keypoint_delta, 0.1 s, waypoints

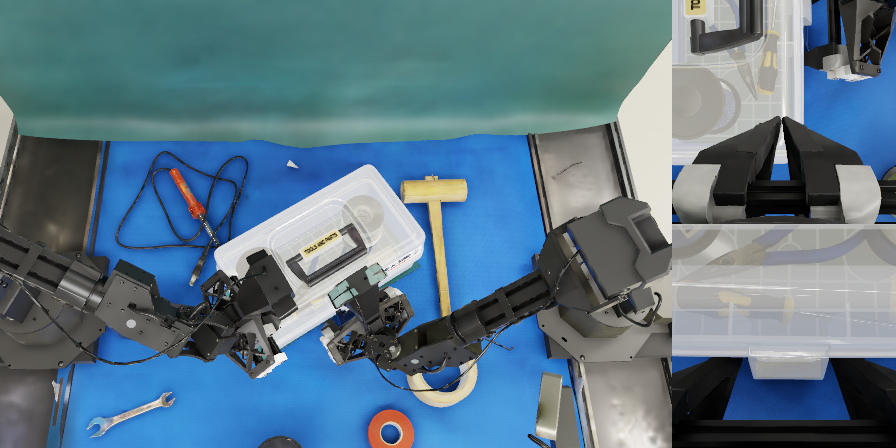R 41 993 274, -35 77 53, 83 0 56, 65. L -75 860 227, 47 82 31, 53 2 -85, 0. Camera 1018, 2 91 40, 100 -2 0

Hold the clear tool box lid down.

R501500501495499495502500502 L501503503496502502496502501
